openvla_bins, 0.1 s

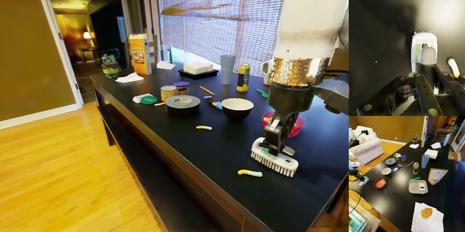R 248 79 411, 7 89 45, -75 35 -56, 17. Camera 327, -6 -89 -45

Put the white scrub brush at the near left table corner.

128 128 128 128 128 128 1
